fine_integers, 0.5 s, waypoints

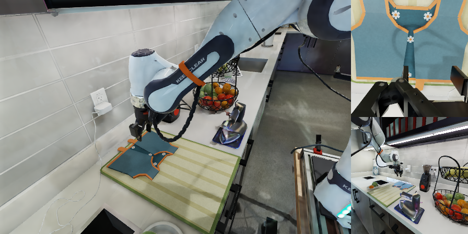R 708 122 163, 22 -2 -98, 3 100 -2, 61. Camera 301 537 603, 43 -72 -54, -88 -47 -7
70772,12219,16329,343,29226,-314,6092

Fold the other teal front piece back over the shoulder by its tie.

70562,12645,16987,897,28983,1,6046
